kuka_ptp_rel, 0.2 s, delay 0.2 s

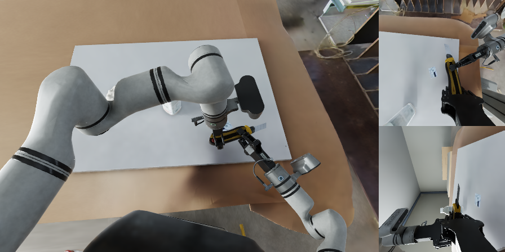R joints -1 111 -99 -63 -42 -59 145, 396 -105 145, 67 74 2, 2 2 -100, 23. L joints -89 -99 121 59 102 87 -173, 366 -37 152, 6 -17 -98, -94 -34 0, 43. Camera 132 7 721, 41 9 -91, 21 -98 0

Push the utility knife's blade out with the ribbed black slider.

R: PTP_REL {A1 -0.10, A2 -0.02, A3 -0.11, A4 -0.22, A5 0.02, A6 0.17, A7 0.39}
R: GRIP(17.9)
L: PTP_REL {A1 -0.05, A2 0.01, A3 -0.02, A4 -0.01, A5 -0.01, A6 0.04, A7 -0.02}
L: GRIP(0.0)
